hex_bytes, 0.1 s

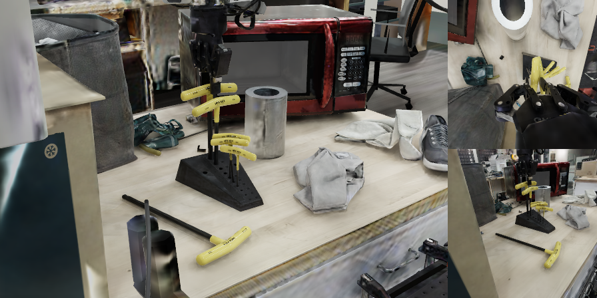R -28 323 1075, 2 100 -1, 51 -2 -86, 36. Camera 533, 0 40 92, 100 0 0

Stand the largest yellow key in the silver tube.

8008008007F6802803973
